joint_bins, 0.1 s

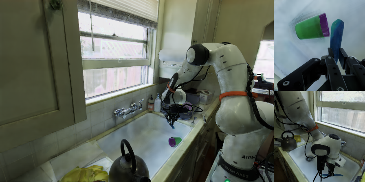R joints -29 31 -7 -122 8 154 -3, 455 -336 28, -2 0 -100, 63 78 -1, 17. Camera 13 621 609, 64 -72 -28, -74 -67 3

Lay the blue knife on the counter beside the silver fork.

128 118 120 120 129 125 143 0
